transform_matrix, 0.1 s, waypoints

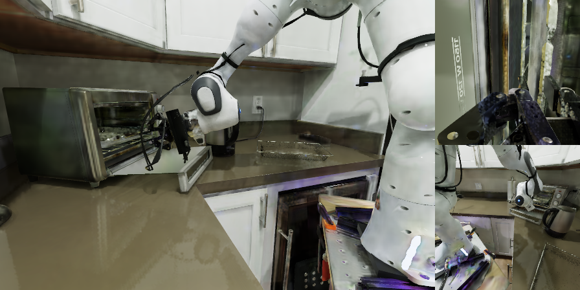R 735 -64 119, 94 20 -29, 28 6 96, 25. Camera 228 525 264, 35 -91 -23, -93 -37 1
matrix: -0.209 0.283 0.936 0.735 0.978 0.064 0.199 -0.064 -0.004 0.957 -0.291 0.119; gripper: 0.025

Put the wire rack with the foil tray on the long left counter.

matrix: -0.199 0.282 0.938 0.738 0.980 0.054 0.192 -0.064 0.003 0.958 -0.287 0.117; gripper: 0.024
